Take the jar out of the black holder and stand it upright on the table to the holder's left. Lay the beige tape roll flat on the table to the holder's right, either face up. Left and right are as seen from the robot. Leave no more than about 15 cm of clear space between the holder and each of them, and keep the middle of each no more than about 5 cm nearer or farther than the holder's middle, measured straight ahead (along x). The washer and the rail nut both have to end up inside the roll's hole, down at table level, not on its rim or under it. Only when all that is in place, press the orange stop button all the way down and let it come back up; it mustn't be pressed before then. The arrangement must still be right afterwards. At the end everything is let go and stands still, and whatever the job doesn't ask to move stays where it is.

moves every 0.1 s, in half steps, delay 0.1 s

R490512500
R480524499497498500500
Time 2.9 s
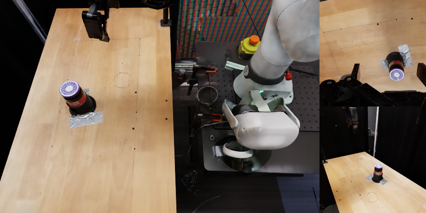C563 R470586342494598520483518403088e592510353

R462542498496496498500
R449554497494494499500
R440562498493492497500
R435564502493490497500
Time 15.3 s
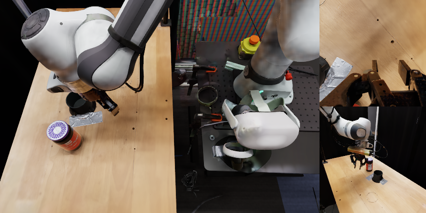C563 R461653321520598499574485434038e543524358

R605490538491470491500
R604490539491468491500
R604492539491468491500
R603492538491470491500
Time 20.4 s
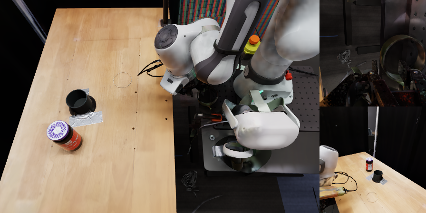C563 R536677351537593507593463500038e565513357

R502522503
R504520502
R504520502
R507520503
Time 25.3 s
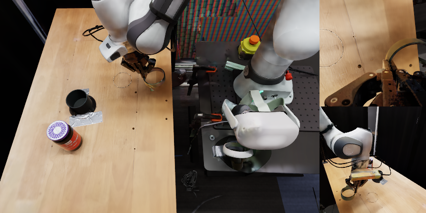C563 R482662363519598501596482478004e556517364

R411506534501516502496
R413506533501516502496
R413506533501514502496
R413506533501514502496
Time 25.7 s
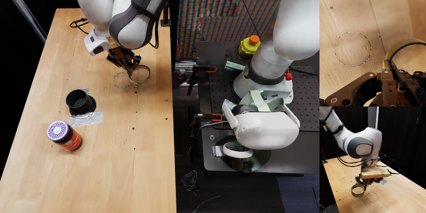C563 R468662366515599500595486470004e549520367

R413506533501514502496
R413506533500514503496
R412508531500514503496
R412508531501514502496
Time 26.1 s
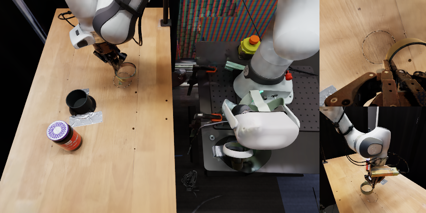C563 R455662370510600499593491464004e543525370

R412508531501516502496
R410508529501516502496
R410508529502514503496
R410508529502514503496
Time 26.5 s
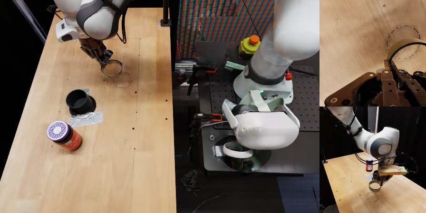C563 R442661374506600499590495457004e537530373

R410508532502514503496
R410512532501514502496
R410514532501514502496
R416532530503514500496
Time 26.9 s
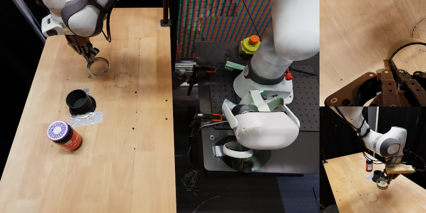C563 R428661378501600499587499451004e531536374

R425546529503512500496
R448544520502510499496
R469552515500506497496
R485552513
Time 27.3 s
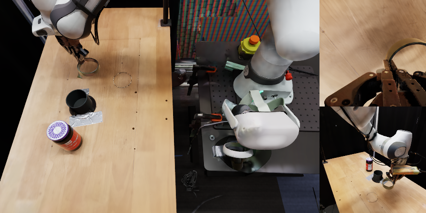C563 R418665380498600500584501446004e524544375

R494552512
R495548511
R494536509
R493530510
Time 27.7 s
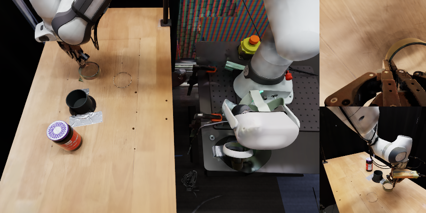C563 R418672380500600499584499446004e522548376

R493526510
R493526510
R493528510
R494528509
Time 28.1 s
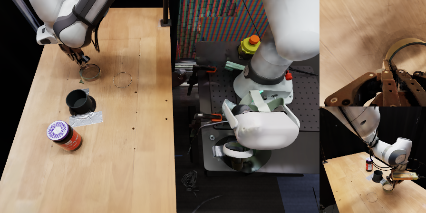C563 R418675380501600499584499446004e520550376

R495528511
R495522511
R495516511
R494512509
